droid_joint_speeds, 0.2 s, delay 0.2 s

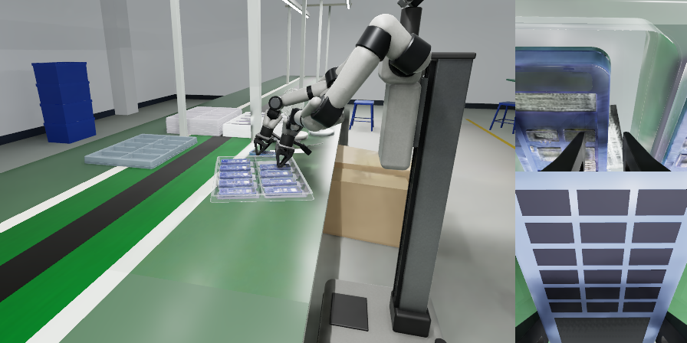R joints -38 27 -28 -51 -122 -53 -10, 552 -311 19, 31 -3 -95, 10 100 0, 54. L joints -32 6 -69 -85 -73 -1 -81, 413 -106 27, 24 8 -97, -33 94 0, 20. Camera 130 1278 477, 25 -91 -32, -96 -26 0

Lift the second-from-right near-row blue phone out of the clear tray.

[0.01, 0.00, 0.00, 0.01, -0.01, 0.01, 0.01, 0.84, 0.01, -0.02, -0.01, 0.04, -0.01, 0.00, 0.02, 0.77]
